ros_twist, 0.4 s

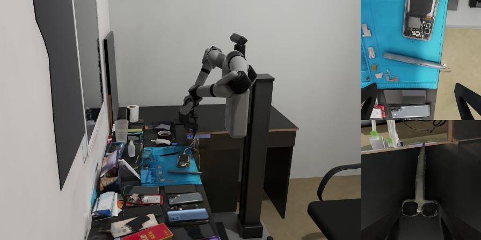R 193 -394 9, 1 0 -100, 99 -12 0, 42. L 302 181 183, -1 0 -100, -100 -1 1, 89. Camera 499 1796 872, -10 -93 -34, -99 11 0

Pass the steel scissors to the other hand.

right_twist: {linear: {x: 0.037, y: 0.129, z: 0.106}, angular: {x: 0.42, y: 0.41, z: -0.14}}
right_gripper: {position: 0.000}
left_twist: {linear: {x: -0.027, y: -0.208, z: -0.043}, angular: {x: -0.34, y: -0.51, z: -0.74}}
left_gripper: {position: 0.046}
